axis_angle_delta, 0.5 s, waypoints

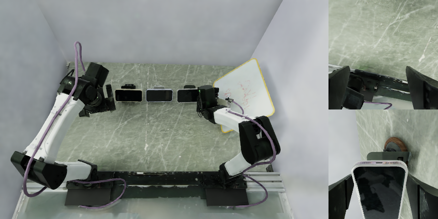R 412 -218 118, 79 -24 -57, -59 -4 -81, 76. L 225 250 253, 42 12 -90, 26 -97 0, 87. Camera -199 26 965, 52 -5 -85, -1 -100 5

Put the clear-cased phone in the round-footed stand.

right position: 0.9 0.1 0.7; rotation: 0.50 -0.77 -0.40 3.2; gripper: 3.5
left rotation: -0.30 -0.95 -0.07 0.1; gripper: 8.7
